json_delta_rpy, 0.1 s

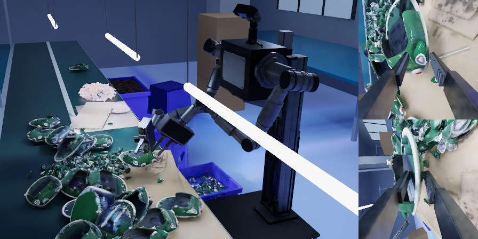R 547 -63 78, 59 73 -34, -21 -27 -94, 22. L 477 27 117, 62 -19 -76, -78 -8 -62, 32. Camera 947 1614 874, -32 -88 -34, -94 34 0

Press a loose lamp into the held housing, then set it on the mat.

{"right": {"grip": 0.00}, "left": {"position": {"x": -3.8, "y": 2.0, "z": 6.2}, "rotation": {"roll": 0.1, "pitch": -0.1, "yaw": -0.1}, "grip": 0.33}}
